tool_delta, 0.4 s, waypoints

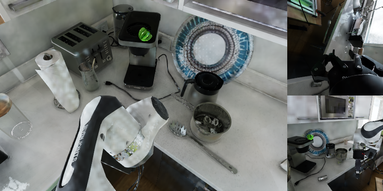R -205 617 262, -72 69 -1, -69 -71 12, 62. Camera 823, 0 78 63, 100 0 0

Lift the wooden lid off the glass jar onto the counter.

R456590592444482500499
